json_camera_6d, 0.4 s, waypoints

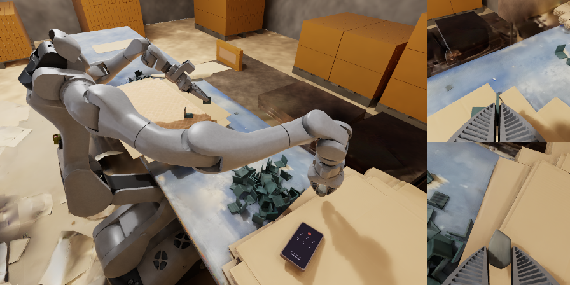R 391 169 888, 26 53 81, 86 25 -44, 32. L -39 -229 1283, 75 52 42, 0 63 -78, 4. Camera 839, 0 -77 -63
{"right": {"position": [0.391, 0.169, 0.888], "rotation": [0.439, -0.811, 0.386, 0.859, 0.253, -0.445], "gripper": 0.032}, "left": {"position": [-0.039, -0.229, 1.283], "rotation": [0.666, -0.578, -0.471, -0.003, 0.630, -0.777], "gripper": 0.004}}

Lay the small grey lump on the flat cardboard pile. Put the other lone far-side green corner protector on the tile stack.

{"right": {"position": [0.403, 0.191, 0.852], "rotation": [0.520, -0.779, 0.349, 0.802, 0.306, -0.512], "gripper": 0.022}, "left": {"position": [-0.105, -0.236, 1.298], "rotation": [0.678, -0.593, -0.434, 0.058, 0.631, -0.773], "gripper": 0.002}}
